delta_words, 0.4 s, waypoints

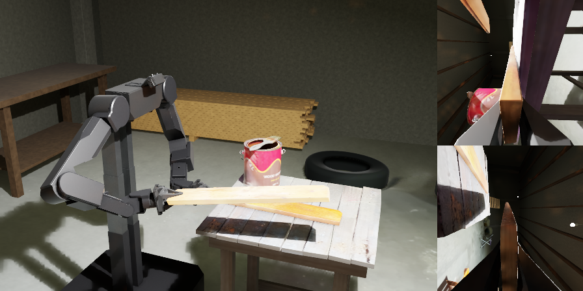R -141 756 1520, 99 -17 -3, -16 -99 4, 19. L -17 871 1767, 94 -2 -34, 2 100 -1, 17. Base. Camera 888, 0 34 94, 100 0 0

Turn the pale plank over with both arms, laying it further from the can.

R right 0 close 19 L right 0 tipaway 0 open 27
